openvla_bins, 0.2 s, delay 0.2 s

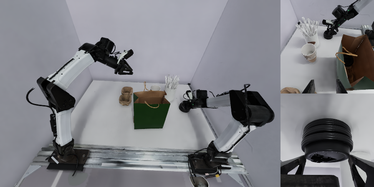R 394 93 867, -15 12 98, -98 10 -16, 77. L -57 -134 613, 84 34 43, 11 66 -74, 31. Camera 696, 3 -74 -67

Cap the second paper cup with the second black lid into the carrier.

101 117 106 128 126 126 207 128 128 128 128 128 128 81
